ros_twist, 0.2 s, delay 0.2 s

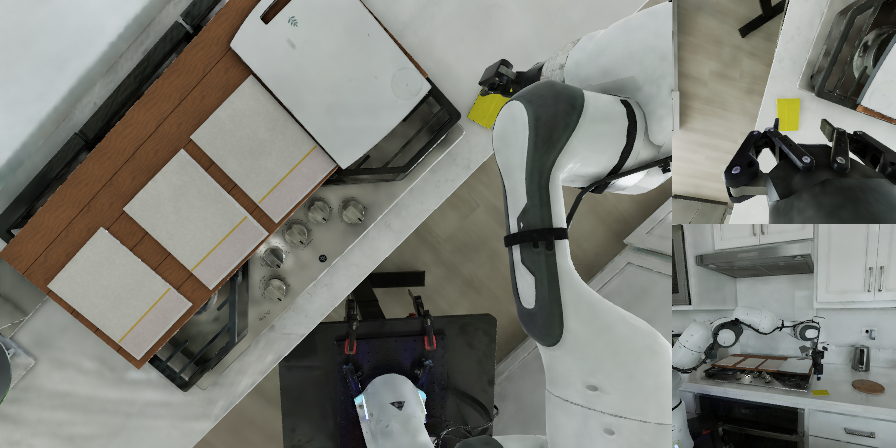R 710 -167 93, 0 3 -100, 49 87 3, 72. Camera 620 157 759, -16 -4 -99, -5 -100 4

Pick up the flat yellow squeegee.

twist: {linear: {x: 0.005, y: -0.017, z: -0.019}, angular: {x: 0.02, y: -0.01, z: 0.00}}
gripper: {position: 0.072}
